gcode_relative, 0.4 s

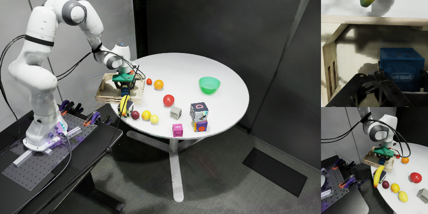R 506 -122 44, -3 1 -100, -43 90 2, 48. Camera -551 -917 1039, 68 34 -65, 46 -89 1

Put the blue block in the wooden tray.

G91 G1 X0.3 Y-0.3 Z0.0 A-0.1 B0.3 C0.2 S7.9
